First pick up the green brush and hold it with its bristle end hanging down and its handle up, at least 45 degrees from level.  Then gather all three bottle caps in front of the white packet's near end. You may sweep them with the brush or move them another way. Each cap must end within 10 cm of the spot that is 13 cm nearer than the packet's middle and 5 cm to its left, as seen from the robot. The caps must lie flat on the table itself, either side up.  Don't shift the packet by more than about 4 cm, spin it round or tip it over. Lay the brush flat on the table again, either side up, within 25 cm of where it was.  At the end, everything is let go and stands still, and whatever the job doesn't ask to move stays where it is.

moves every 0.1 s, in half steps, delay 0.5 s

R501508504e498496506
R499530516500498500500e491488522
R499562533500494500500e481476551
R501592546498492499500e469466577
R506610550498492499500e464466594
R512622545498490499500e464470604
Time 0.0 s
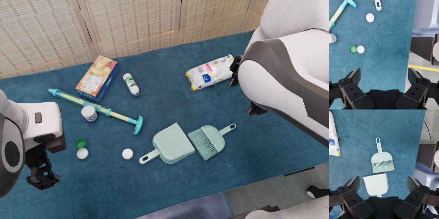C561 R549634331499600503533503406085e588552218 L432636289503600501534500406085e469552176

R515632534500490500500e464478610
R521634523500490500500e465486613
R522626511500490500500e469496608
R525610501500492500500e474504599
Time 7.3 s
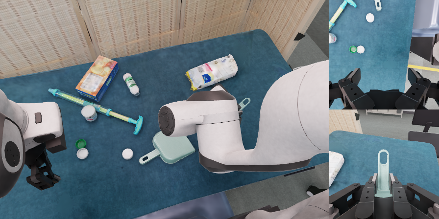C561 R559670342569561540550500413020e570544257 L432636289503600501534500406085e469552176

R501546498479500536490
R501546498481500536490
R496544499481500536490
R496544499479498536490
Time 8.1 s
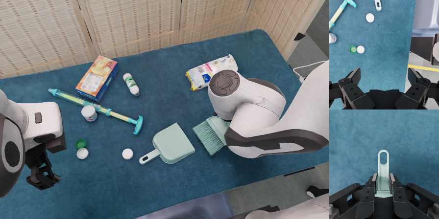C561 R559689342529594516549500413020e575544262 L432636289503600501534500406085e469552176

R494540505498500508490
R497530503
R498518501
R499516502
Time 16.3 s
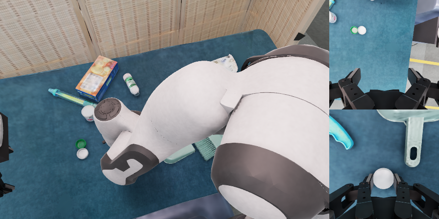C561 R463708318500600500550500413036e533561277 L408636284503600501534500406085e469549183

R494510492
R494504498
R503492505
R504496501
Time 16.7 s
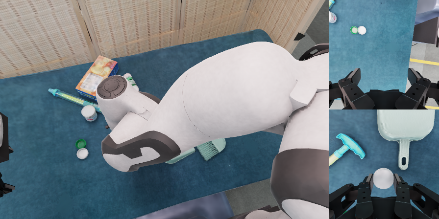C561 R470689323500600501550500413036e544553272 L408636284503600501534500406085e469549183

hold
hold
hold
hold
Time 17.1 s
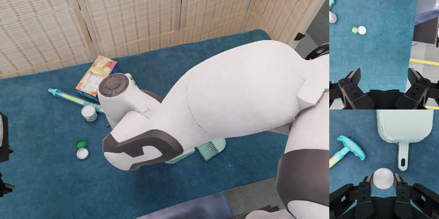C561 R470689323500600500550500413036e545552272 L408636284503600501534500406085e469549183

R510500507
R521500512
R542498527
R556496535
R564496539
R562498539
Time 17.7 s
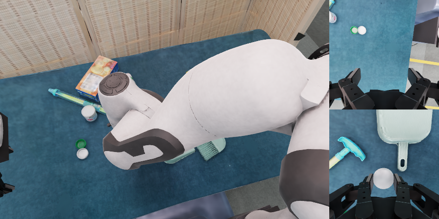C561 R471689323500600500550500413036e546552272 L408636284503600501534500406085e469549183

R556498535
R556498535
R560498538
R560498538
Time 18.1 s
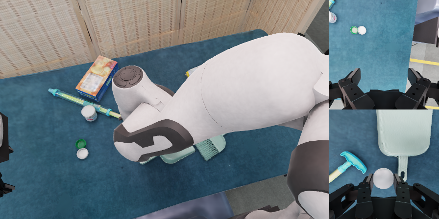C561 R480689329501600500550500413036e549551272 L408636284503600501534500406085e469549183

R558496538
R558496536
R558496536
R560498536
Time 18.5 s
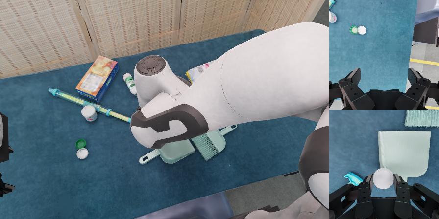C561 R492689337501600500550500413036e553550273 L408636284503600501534500406085e469549183

R558498536
R556498535
R558498536
R558498538
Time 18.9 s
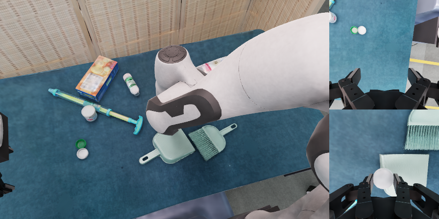C561 R504688345501600500550500413036e557549274 L408636284503600501534500406085e469549183

R558498538
R557498540
R557500540
R557500540
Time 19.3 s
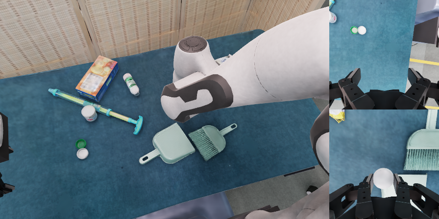C561 R517688353500600500550500413036e560549276 L408636284503600501534500406085e469549183

R558498538
R558498538
R556500537
R556508537
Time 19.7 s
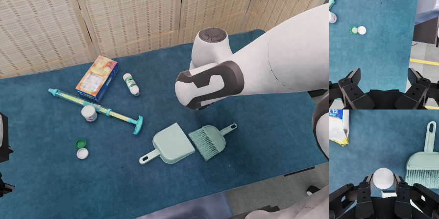C561 R529688361500600501550500413036e562549278 L408636284503600501534500406085e469549183

R556514537
R556516537
R541536531
R529556523
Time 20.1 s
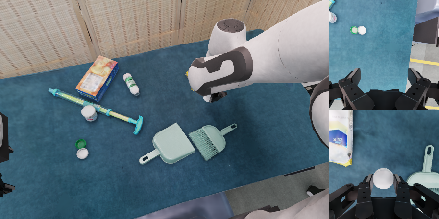C561 R542688369500600501550500413036e564550281 L408636284503600501534500406085e469549183

R520566518
R511556514
R504544507
R498534501
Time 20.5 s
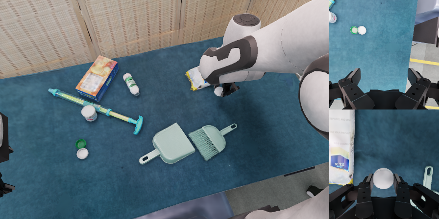C561 R554691376500600500550500413036e564553287 L408636284503600501534500406085e469549183

R499528502
R501516502
R499510502
R499508502500500500517
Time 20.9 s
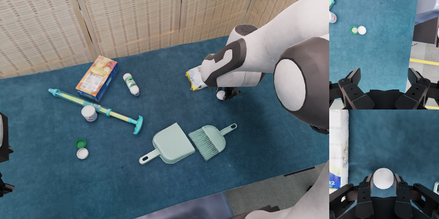C561 R558703379501600500550500413036e561559296 L408636284503600501534500406085e469549183

R499506502500500500517
R499502502500500500517
R499502502500500500511
R499496502
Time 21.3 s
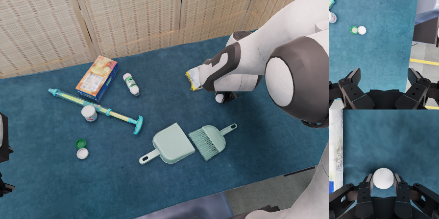C561 R557708379501600500550500413036e560561300 L408636284503600501534500406085e469549183

R501490502
R507456496500500500506
R514424489500500500506
R530400469498500499531
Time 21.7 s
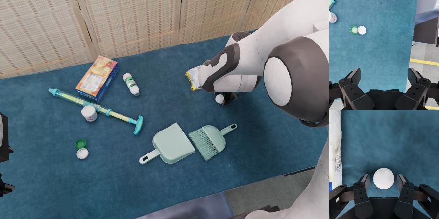C561 R557709379501600500550500413051e560562300 L408636284503600501534500406085e469549183

R542402454498500499526
R533448466498500499524
R510486488500500500515
R495512503499500498507
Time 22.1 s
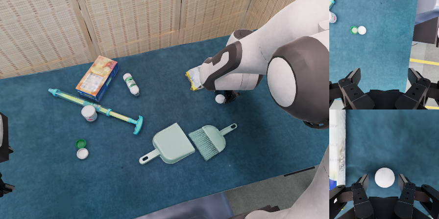C561 R558704379500600501550501414057e562559297 L408636284503600501534500406085e469549183

R497506503
R500496500
R502496499
hold
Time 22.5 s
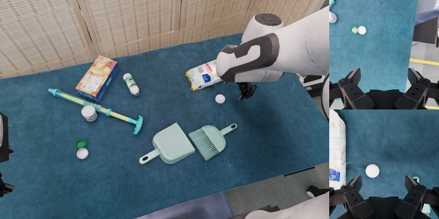C561 R564688373500600500550501413081e569550283 L408636284503600501534500406085e469549183

hold
hold
hold
R514486494e512494487
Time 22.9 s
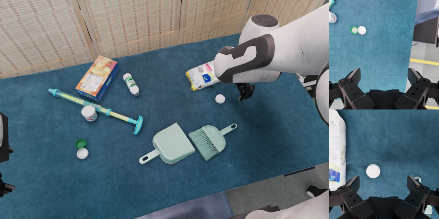C561 R564689373500600500550500413085e568551284 L408636284503600501534500406085e469549183

R555454476499500502500e537478452
R602414448499500504500e564464402
R632392424e571462362
R629400408e552474350
R596430413501498498500e528490375
R558460442e507498419
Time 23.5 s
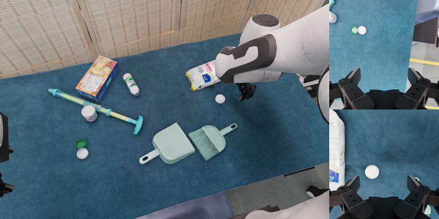C561 R566687373501600500550500413085e570550280 L408636284503600501534500406085e469549183

R519486478e500500471
R496502501
R494504505
hold
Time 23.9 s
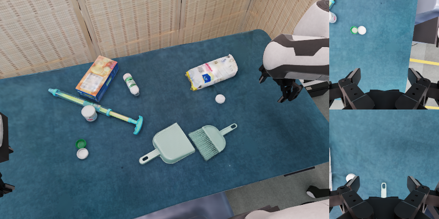C561 R592667357499600500550500413085e581544257 L408636284503600501534500406085e469549183

hold
hold
L499502502e499500502
L500506508500494500500e496496507
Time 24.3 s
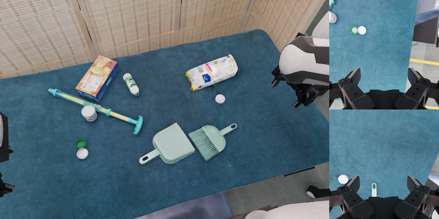C561 R597664352500600500550500414085e582544248 L408636284503600501534500406085e469549184

L499514516500486500500e489492518
L500524529500482500500e481488528
L502532536500478500500e475486536
L502536542498472499500e473486542
L504540545498468499500e471486550
L504546549500466500500e469486556
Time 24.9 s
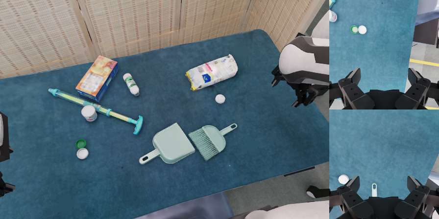C561 R597664352500600500550500413085e582544248 L408637284503600501537500407085e469548184

L508554550500464500500e469488558
L508558550500460500500e470490562
L510562551498458499500e470492568
L513564550500458500500e471496571
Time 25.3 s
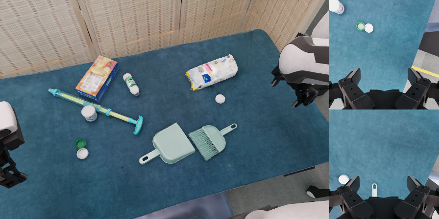C561 R597664352500600500550500413085e582544248 L408644291503600501554499416085e464546191

L518566547499458502500e473500571
L518568545499458502500e476504570
L520568539498458501500e477506571
L519568537500460500500e479510571
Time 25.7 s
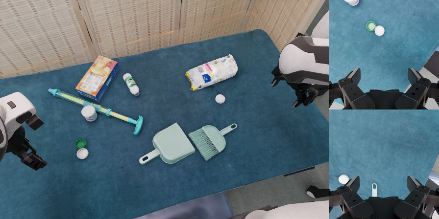C561 R597664352500600500550500413085e582544248 L409656301503600501576499435085e459544204

L520564533500462500500e484512564
L519562526499464502500e487514561
L516556523499468502500e490514555
L515550519499472502500e492514550
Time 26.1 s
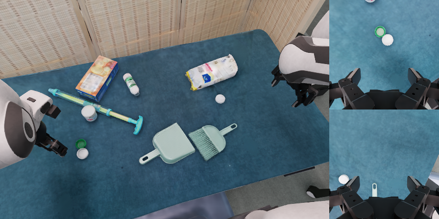C561 R597664352500600500550500413085e582544248 L413670309502600501593499463085e453544218

L513542514499474502500e495514540
L511534514499480502500e496512534
L507526510502486501500e497510524
L505514506502492501500e500506515
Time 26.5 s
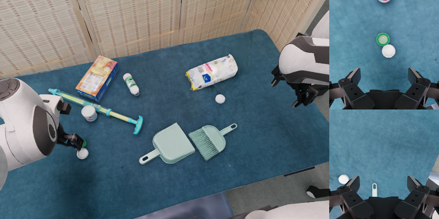C561 R597664352500600500550500413085e582544249 L417683315501600500600499490085e450546231

L503506503e500502506
hold
hold
hold
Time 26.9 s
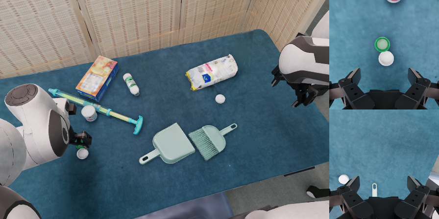C561 R597664352500600500550500413085e582544249 L420692318500600500600500508085e449549238

hold
L500514500500500500473
L500528500500500500473
L502548501500500500475
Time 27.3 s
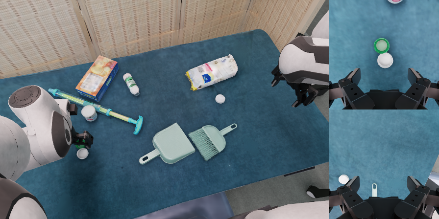C561 R597664352500600500550500413085e582544249 L420693318500600501600500510085e449550240

L504558501500500500485
L503548503500500500494
L501534504
L499518504
L500516500
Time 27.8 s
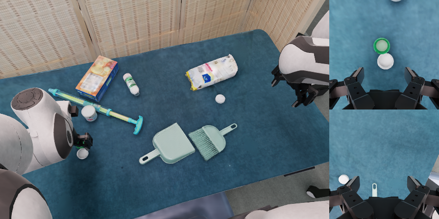C561 R597664352500600500550500413085e582544249 L420697318500600500600500510068e448551243

L502514501
L501512502
L499506504500500500460
L499504502500500500460
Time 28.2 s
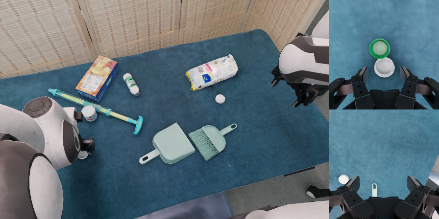C561 R597664352500600500550500413085e582544249 L421706318500600500599500510058e447555250

L499502502500500500460
L500502500500500500467
L500502500500500500475
L500502500500500500476
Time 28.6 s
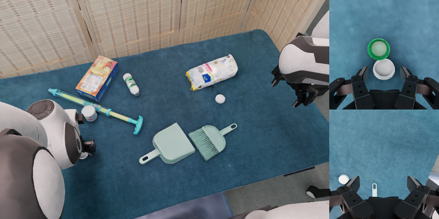C561 R597664352500600500550500413085e582544249 L421708318500600500599500510056e446556252

L500496500500500500476
L500490500500500500476
L507456504
L515422506
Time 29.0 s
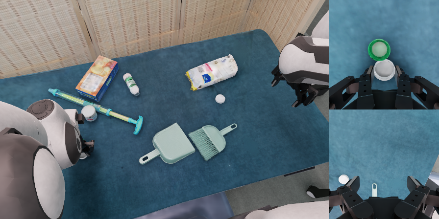C561 R597664352500600500550500413085e582544249 L421708318500600500599500510036e446556252

L537398515
L552400521
L535448514
L508486502
L488510492
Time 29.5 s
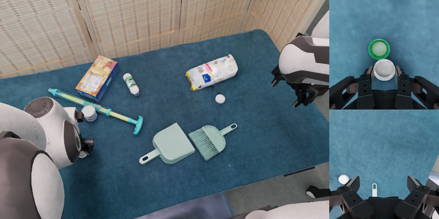C561 R597664352500600500550500413085e582544249 L422703319500600501599500510036e447554249

L496502499
L503494503
hold
hold
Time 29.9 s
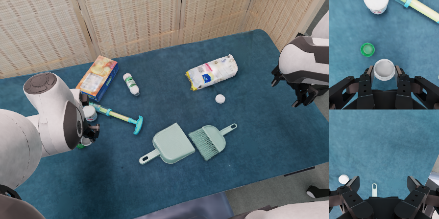C561 R597664352500600500550500413085e582544249 L430687323500600501599500510036e452548237

hold
hold
hold
hold
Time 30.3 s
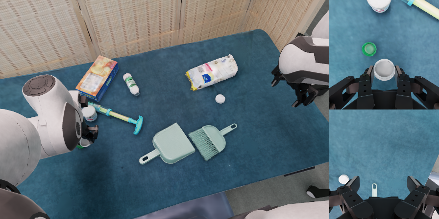C561 R597664352500600500550500413085e582544249 L429688322500600501599500510036e452548238

hold
L506500502
L513500506
L538500519
L558500531
L568502538
L562504537
L557502533
L559500532
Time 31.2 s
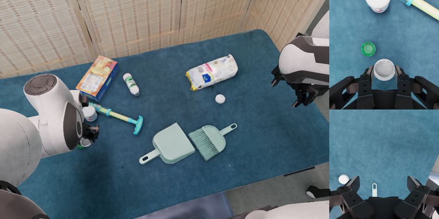C561 R597664352500600500550500413085e582544249 L431688323500600500599500510036e452549238

L563500535
L561502534
L561504534
L561502534
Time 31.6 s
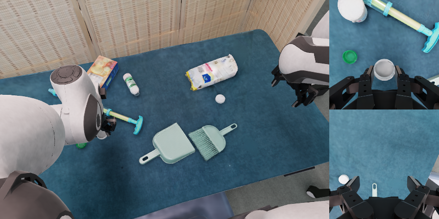C561 R597664352500600500550500413085e582544249 L444688330500600500599500510036e455550242

L561500534
L561502534
L561502534
L561502534
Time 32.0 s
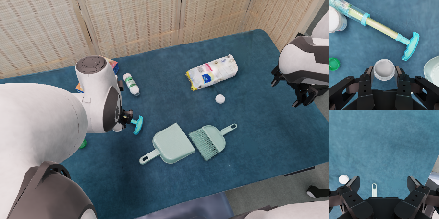C561 R597664352500600500550500413085e582544249 L457688337500600500599500510036e458551246

L561502534
L561502534
L561502534
L563502535
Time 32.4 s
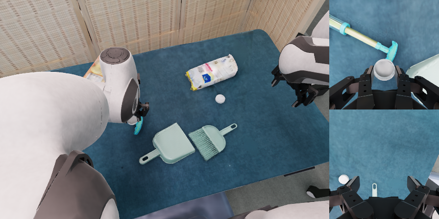C561 R597664352500600500550500413085e582544249 L470687344500600500599500510036e461554251

L561502534
L561502534
L561502534
L563502535
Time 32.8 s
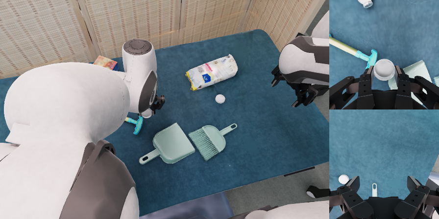C561 R597664352500600500550500413085e582544249 L483687351500600500599500510036e464557256

L563502535
L563502535
L563502535
L563502535
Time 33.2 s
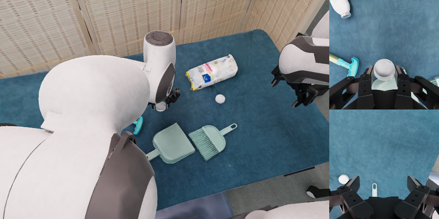C561 R597664352500600500550500413085e582544249 L495687358500600500599500510036e469562261

L563502535
L563502535
L563502535
L563510535
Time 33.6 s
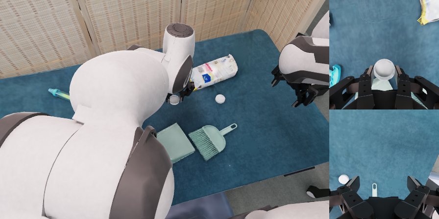C561 R597664352500600500550500413085e582544249 L508687365500600500599500510036e473568266

L563516535
L559518534
L549536527
L536554519
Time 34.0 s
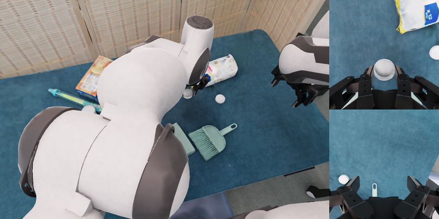C561 R597664352500600500550500413085e582544249 L521687372500600500599500510036e479575272

L529566517
L519558514
L508548507
L502536501
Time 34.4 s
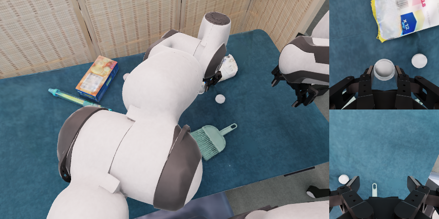C561 R597664352500600500550500413085e582544249 L534690378500600500599500510036e485586277

L502530501
L504520501
L503514503
L503510503501500498516
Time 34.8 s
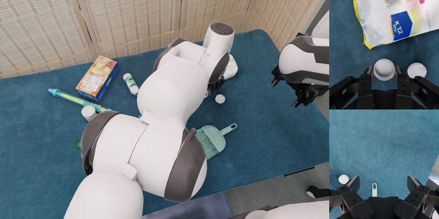C561 R597664352500600500550500413085e582544249 L538702381499600500599501510036e488597281

L504508501501500498516
L504506499501502498516
L504506499501502498510
L504498499
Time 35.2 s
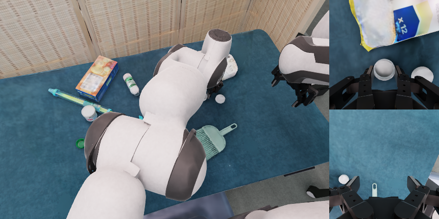C561 R597664352500600500550500413085e582544249 L538707381499600500599501510036e489599282

L502492499
L495458496
L486428492
L464404479498500499505
